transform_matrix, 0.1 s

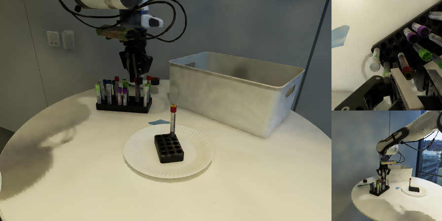R 583 17 103, 0 0 -100, 31 95 0, 30. Camera -57 -355 346, 83 34 -44, 39 -92 3
matrix: -0.951 0.308 -0.004 0.583 0.308 0.951 -0.002 0.017 0.003 -0.003 -1.000 0.103; gripper: 0.030

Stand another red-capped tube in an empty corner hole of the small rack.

matrix: -0.952 0.308 -0.004 0.584 0.308 0.952 -0.001 0.016 0.003 -0.002 -1.000 0.101; gripper: 0.000
